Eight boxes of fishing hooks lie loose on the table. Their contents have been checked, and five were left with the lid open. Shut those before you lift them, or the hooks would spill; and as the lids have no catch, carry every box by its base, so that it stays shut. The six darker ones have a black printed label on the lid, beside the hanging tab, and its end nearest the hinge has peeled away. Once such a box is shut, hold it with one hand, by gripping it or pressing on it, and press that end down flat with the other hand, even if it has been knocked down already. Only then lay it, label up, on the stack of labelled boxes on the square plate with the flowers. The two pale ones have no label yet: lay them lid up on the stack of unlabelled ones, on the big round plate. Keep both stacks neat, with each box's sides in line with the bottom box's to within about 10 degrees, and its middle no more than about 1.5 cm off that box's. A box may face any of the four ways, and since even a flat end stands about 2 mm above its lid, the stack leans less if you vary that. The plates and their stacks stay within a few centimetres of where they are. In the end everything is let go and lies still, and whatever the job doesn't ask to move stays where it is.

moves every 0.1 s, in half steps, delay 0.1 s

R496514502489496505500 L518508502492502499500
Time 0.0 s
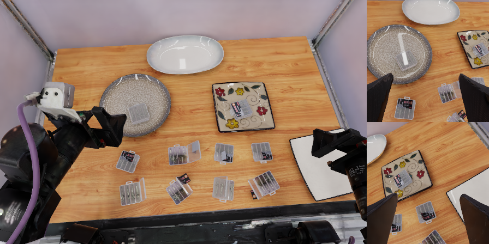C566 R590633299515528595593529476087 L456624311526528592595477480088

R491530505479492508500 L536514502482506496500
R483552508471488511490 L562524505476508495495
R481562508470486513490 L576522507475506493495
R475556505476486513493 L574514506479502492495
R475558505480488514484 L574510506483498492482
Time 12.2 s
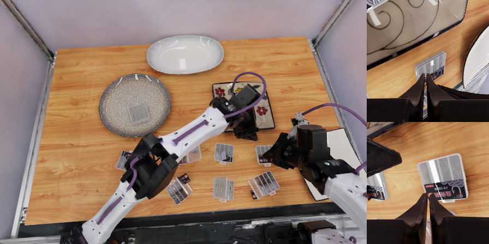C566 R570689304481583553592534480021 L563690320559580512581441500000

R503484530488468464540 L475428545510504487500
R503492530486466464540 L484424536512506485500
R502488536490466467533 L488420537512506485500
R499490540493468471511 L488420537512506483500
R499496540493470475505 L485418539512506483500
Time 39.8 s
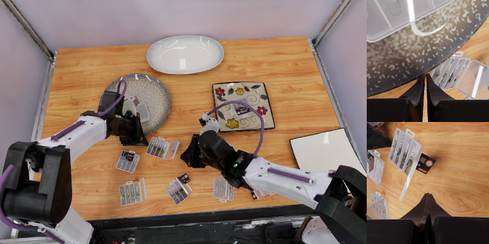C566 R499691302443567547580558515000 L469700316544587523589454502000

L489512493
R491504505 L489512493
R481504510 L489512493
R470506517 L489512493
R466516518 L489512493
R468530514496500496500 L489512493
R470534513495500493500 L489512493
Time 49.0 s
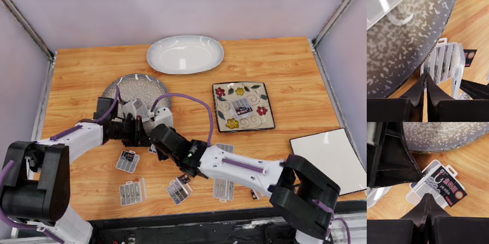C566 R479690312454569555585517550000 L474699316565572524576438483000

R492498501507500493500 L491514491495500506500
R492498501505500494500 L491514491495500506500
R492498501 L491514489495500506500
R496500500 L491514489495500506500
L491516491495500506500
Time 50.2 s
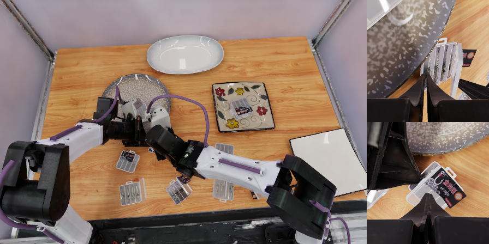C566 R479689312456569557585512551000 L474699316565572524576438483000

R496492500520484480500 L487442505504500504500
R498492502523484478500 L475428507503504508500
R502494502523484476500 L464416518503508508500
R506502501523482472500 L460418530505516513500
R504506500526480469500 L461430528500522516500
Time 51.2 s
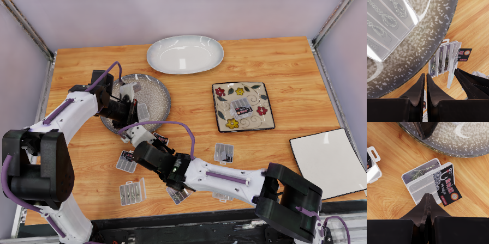C566 R478692310462566565566471569000 L464691323556582510581449471000

R504520502527482473500 L540490481493516507500
R507516505520490482500 L542486487498512504500
R509516505513494489500 L545488493500508500500
R512516503507498495500 L538488498
R512520503 L538490502500500500500
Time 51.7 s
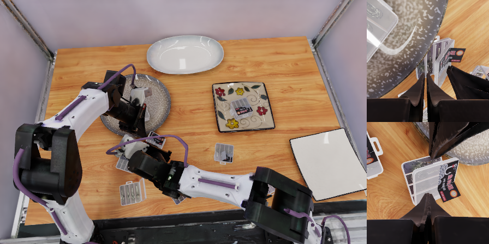C566 R477694310464562569554454570000 L469693320552585501580451465000

R512522501 L536490502
R512524501 L534494502
R512528499 L530492503
R512532497 L530492503
R513534495 L530494499
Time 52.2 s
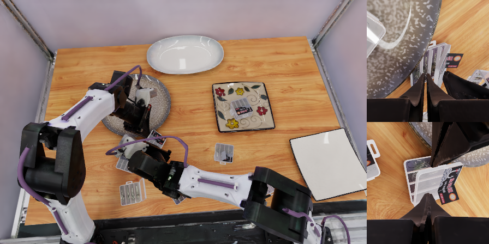C566 R477693311464561571554452569000 L472694320551586501581453464000

R513538493 L529496497
R513540493 L527498495496498496500
R513540491494500497500 L523496493494498495500
R513540491494498497500 L523494491494500495500
R513538489492498497500 L521488488495500493500
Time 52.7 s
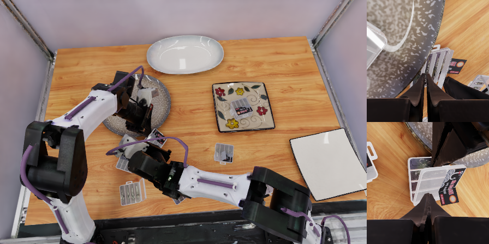C566 R477693311464559572555451568000 L473696321550587503581454464000

R513538489492498497500 L523486489495500493500
R511538489492498497500 L521486488495500493500
R511538489492498497500 L521486488495500493500
R511536489493498495500 L521486488495500493500
R509536489492498497500 L521486488495500493500
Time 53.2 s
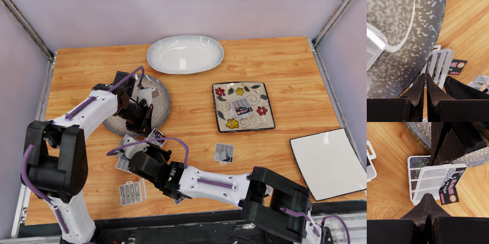C566 R477694311465559573555451567000 L473696321550587502581454464000

R509536489492498497500 L519486490495500493500
R509536489492496497500 L515486490497500494500
R507536489490496497500 L513486493497500494500
R505532489490496497500 L504490498
R503512494 L489494511
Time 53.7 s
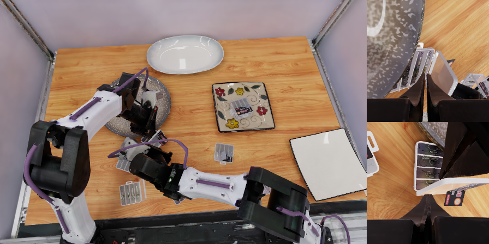C566 R478697310465561571554450568000 L478695318553585498579450466000

R502504496 L482496516508498503500
R502504496 L482496516507498505500
R502504496 L484496514507498505500
R502504496 L486496515508498503500
R504504496 L488498513507500505500
R504504496 L493498511507500505500
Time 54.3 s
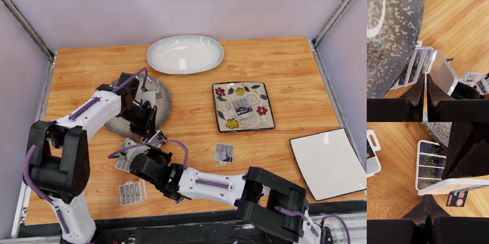C566 R478698310465561571553451569000 L477694318553585498580449467000

R502504496 L495498509506502503500
R504504496 L497496508506502503500
R504504496 L499494508506502501500
R502504496 L499494508
R504504496 L501494506
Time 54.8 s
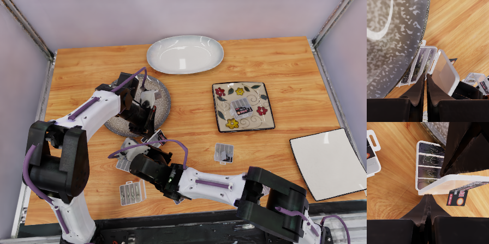C566 R478698310465561571553451569000 L476695318552586499580451466000

R504504496 L501496506
R504504496 L502500504
R504504496
R504502496
R504504496
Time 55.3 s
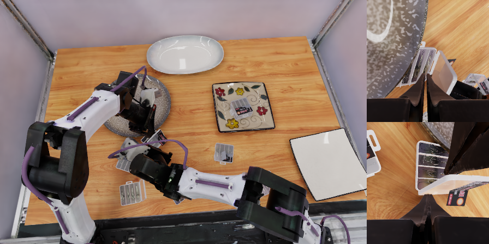C566 R478698310465561571553451569000 L476694320552585501580451465000

R504504496
R505484494500500504500
R503462492501500508500
R505434491501500508500
R505404493501500508500
R502402498503502506500
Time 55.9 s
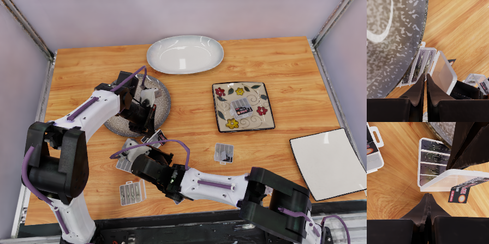C566 R478698308463563569553453571000 L476694320552585501580451465000

R504386504502508516500
R505380507497512524500
R515388508490520535500 L507502493
R525394513483524542500 L512502487498498502500
R538410518481530546500 L521502478494494503500
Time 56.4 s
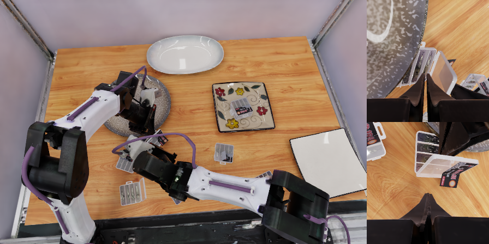C566 R481689305462566564557462573000 L476694320552585501580452465000

R553430516477530544500 L528504469492490503500
R557446513473530543500 L533504461487484505500
R555452510473530543500 L537504458483480504500
R553452514473530543500 L539502462483478506500
R551450516473530545500 L538504466483476506500
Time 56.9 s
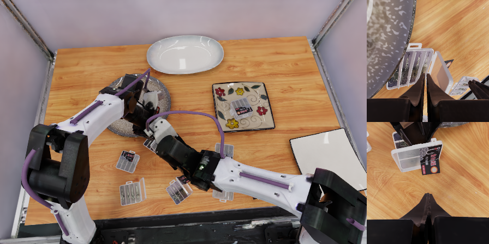C566 R492685306458570557575490566000 L480694317551586501582451471000

R551454516473530543500 L538504466483474506500
R551458516473530543500 L538504468483474506500
R546460517473530541500 L538504470483474506500
R544464517473530541500 L539504472483474506500
R540466519475530541500 L539506474481474506500
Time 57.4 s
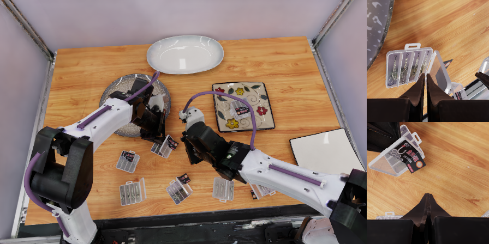C566 R504685307455575549585520549000 L487694313549587500586452485000

R540470519475530539500 L539506474481474506500
R532472522475530539500 L539506476483474506500
R521470525480528538500 L539508480483474506500
R507464525488520531500 L530508483487478507500
R499466524493518527500 L520508486489482505500
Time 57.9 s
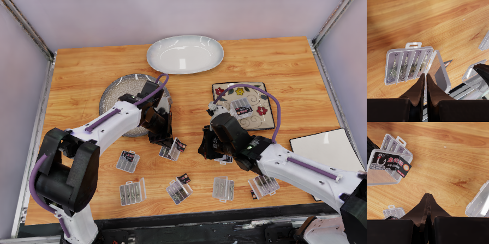C566 R515689307451578539587545521000 L495693311547588499588453501000

R495466526497514524500 L509508489491486505500
R499472528497514522500 L503508490491488505500
R501478528498514518500 L503508488491490505500
R499480528502512514500 L497508490493494505500
R495484528505510513500 L489506489494496503500
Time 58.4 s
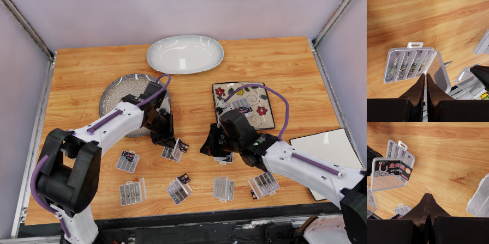C566 R516688307447577535584554510000 L495693311546589500588454507000

R495486526507508509500 L487506488496496504500
R495486528509506507500 L489506487496498504500
R497486528510504503500 L489506487496498504500
R497486528512502503500 L489506487496498504500
R499486526512502501500 L489506487496498504500
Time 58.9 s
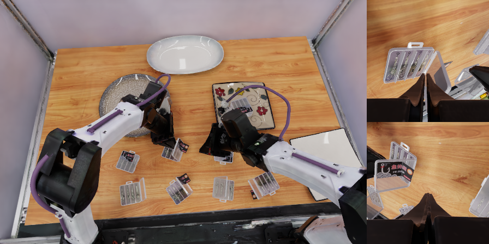C566 R515688307445576535582557506000 L495693311546589500588454507000

R499484528512502501500 L490506485496498504500
R497484524512502501500 L490506485494498503500
R498486520510502501500 L491506487496498504500
R498488516508502499500 L493504491
R499490512506502499500 L495502493
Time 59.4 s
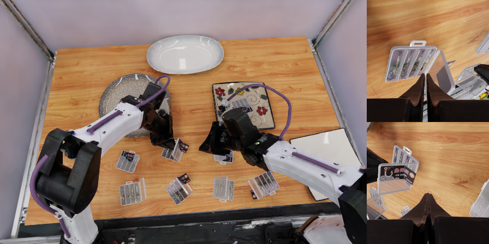C566 R515688309444574537581558506000 L495694310546589499589454508000

R499492510 L496500496
R497492508
R497492506
R498494504
hold
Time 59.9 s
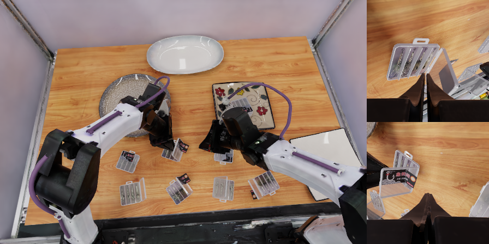C566 R515687310445574539581558507000 L494694309545589499589455508000

hold
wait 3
R495498493504506496500 L494496503500510496500
R489496491509514491500 L483492506501520492500
R478492483516522488500 L475490507504532486500
R468488478517528488500 L475488511506542479500
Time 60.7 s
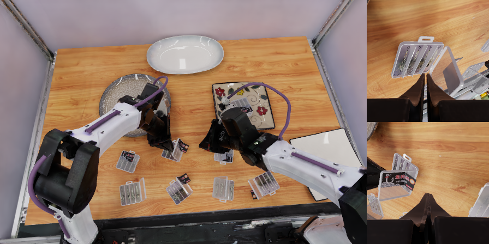C566 R514687311448574542583555507000 L492694309545589497589456507000

R470482480519530492500 L477492505509550475500
R477480489519534494500 L478500495507554473500
R482482496517534496500 L481510488505554472500
R482482498517532496500 L481512488503552470500
R482482498516530498500 L487514492505550470500
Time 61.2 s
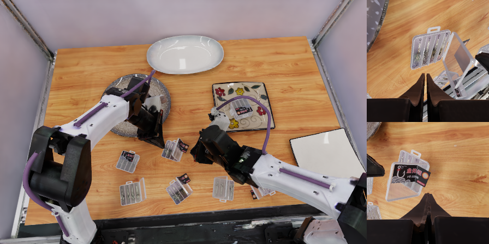C566 R507687305458573554588548504000 L484691310552585492583447485000

R484486498514528498500 L490516497505546470500
R488496499513526495500 L494518497505542470500
R492504499511526495500 L498522498505538472500
R500510502507520495500 L504518498503528476500
R502518500505518494500 L508518499500522480500
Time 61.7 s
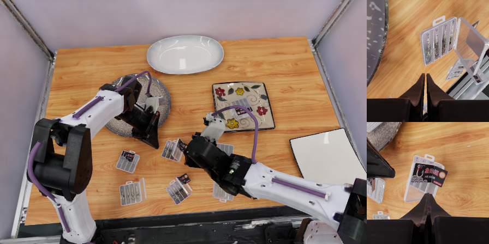C566 R502683305465567565588547500000 L480693311559579484572440465000

R502518500505516494500 L512518501500518480500
R500520500502514496500 L514520502500514484500
R498518500502512496500 L512524501498510486500
R502514500502510498500 L514522502497508488500
R502510502502510500500 L514524502495506487500
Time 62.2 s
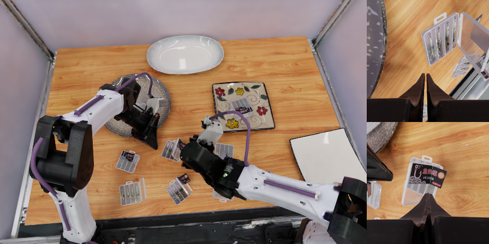C566 R501685305469567568589545496000 L479695310560578482567438459000

R502508500500508500500 L514522502495504487500
R502508500500506500500 L514520502495504487500
R500508498 L514516502495504489500
R502508498 L514516500495504489500
R500506498 L514516500495504489500
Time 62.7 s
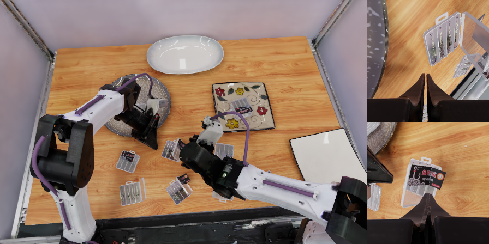C566 R501686305471566569589545495000 L479695310561577481567438459000

R500504498 L514516500495504489500
L512514501497504490500
L509506505499504492500
L509496509503502494500
L505492509
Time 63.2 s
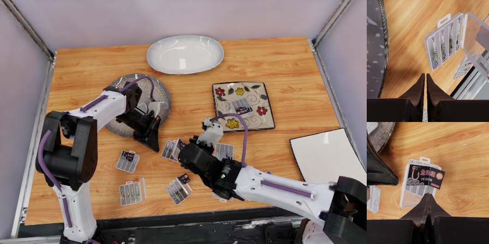C566 R501686305472566569589545493000 L480698309563574477563434460000

L502496502
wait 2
L500502498
L500506498
L500510498
L500512496
L501514494
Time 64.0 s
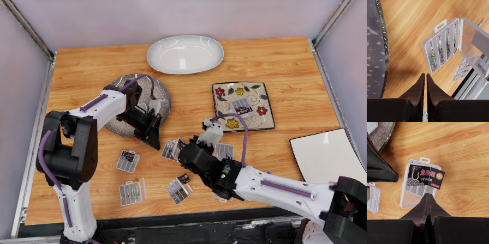C566 R501686305472566569589545493000 L481698311565573479562433459000

L501518492
L501520490
L502524486
R496502502 L502526484494500503500
R492506503 L502528482494500503500
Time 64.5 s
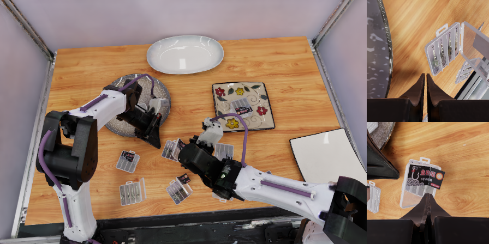C566 R501686305472566569589545493000 L481698312565574481562434457000

R479510506 L502528482492500503500
R469516510 L500528482492500503500
R460516514 L500524484492498503500
R458516515 L500520484492498503500
R458514515 L500520482494500503500
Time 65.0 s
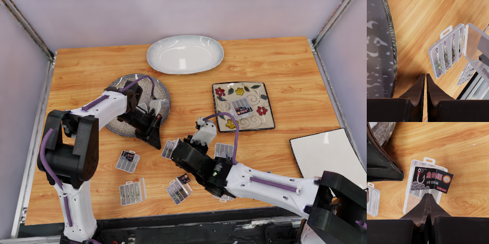C566 R497689306472568568590543494000 L481700312565573481562434457000

R456512515 L500520482493500505500
R458514513504504504500 L500520482493500505500
R458514511504504504500 L496518485493500505500
R469514508504504504500 L495518489495500506500
R477510507503504506500 L495518491497500508500
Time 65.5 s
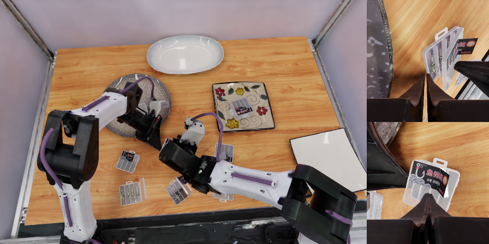C566 R489694307473568568591542494000 L482700311567572480561432459000

R487508507503504506500 L492512497499500506500
R491508507503504506500 L490504503503502506500
R493510507504502504500 L487486509507502507500
R495514506 L487472511509502507500
R500518504 L486462513509502507500
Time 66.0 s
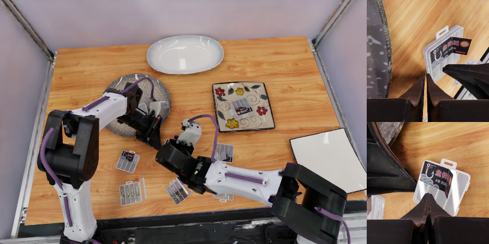C566 R487695308472567569590544494000 L482700310567571480561431460000

R502518500 L486462513509502505500
R506520499 L490454517509502505500
R508522497 L496448520509504505500
R508524497 L499442522510504503500
R510524497 L501440522508502503500
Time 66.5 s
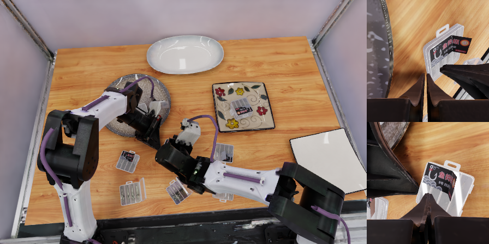C566 R486695309471565570589546494000 L481699311565573479562433460000

R511524495 L500448514506502501500
R513524495 L503458512
R513524493496502496500 L507466513502502502500
R513524493496502496500 L512470517
R515524494496500496500 L510472517
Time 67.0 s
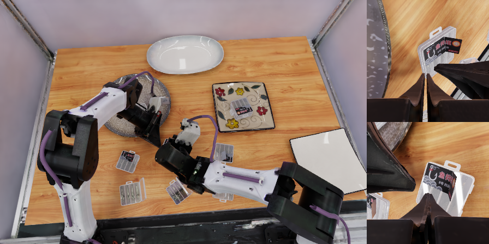C566 R485695309470564570588547494000 L482696313565573480563433459000

R515524494497500494500 L507480509
R515524492497500494500 L502484502
R515522492495500491500 L502482502
R515522492495500491500 L502482504
R515522492495500491500 L502480504
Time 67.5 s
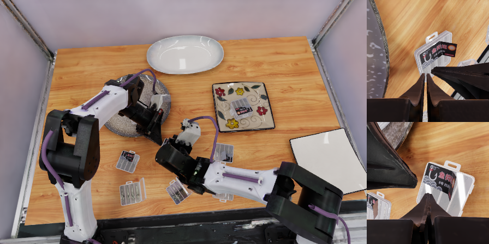C566 R485695309470563571587549494000 L483695314565574480562434458000

R515522492495498491500 L502482504
R515522492495498491500 L502488500
R515522492495498491500 L500494498
R515522492495498489500 L500496498
R515522492495498489500
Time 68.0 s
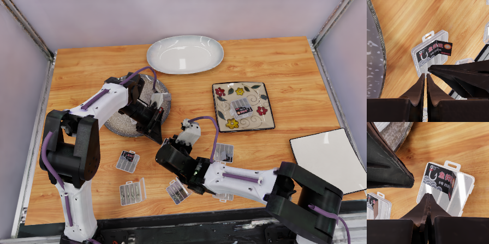C566 R485695309470563571587549494000 L483693315564574479563434459000

R515522492495498489500
R515522492495498489500 L502498504
R515522492495498489500 L502498504
R515522492495498489500 L500498504
R515522490495498489500
R515522492495498489500
R515522492495498489500
R515522492495498489500
R515522492495498489500 L508502503
R515522492495498489500 L516508504
R515522492495498489500 L526512505
R515522492495498489500 L532518504
R515522492495498489500 L538518502
